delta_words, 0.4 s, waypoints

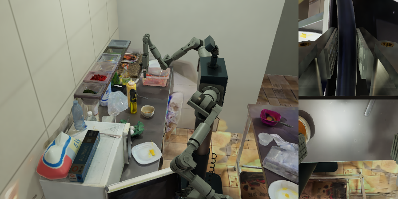R -28 1111 2001, 1 100 2, 17 -2 99, 81. L 170 1259 923, -61 57 55, -66 2 -75, 19. Camera 1404, 0 56 83, 100 0 0

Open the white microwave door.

R right 0 L right 10 near 110 tipnear 6 cw 11 tipright 5 close 7
